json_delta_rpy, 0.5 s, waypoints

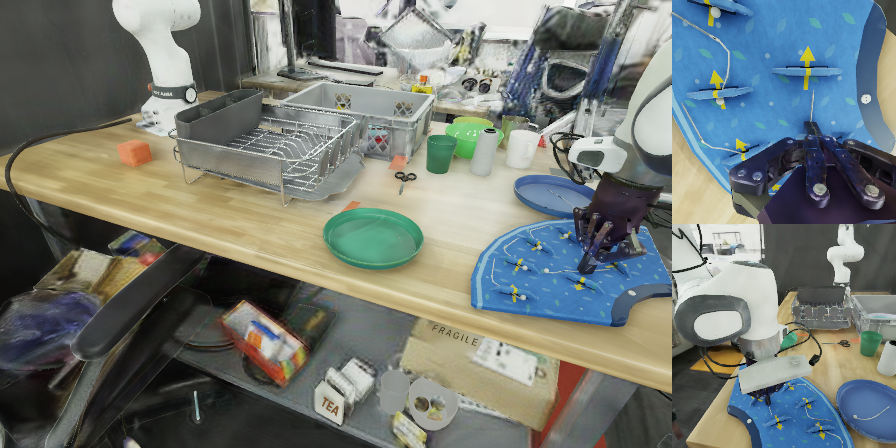R 431 -74 23, 1 2 -100, -95 32 0, 1. Camera 179 524 414, 75 -38 -54, -44 -90 2

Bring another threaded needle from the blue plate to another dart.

{"arm": {"position": {"x": 3.5, "y": -9.5, "z": 2.3}, "rotation": {"roll": -0.3, "pitch": 0.1, "yaw": 1.7}, "grip": 0.00}}
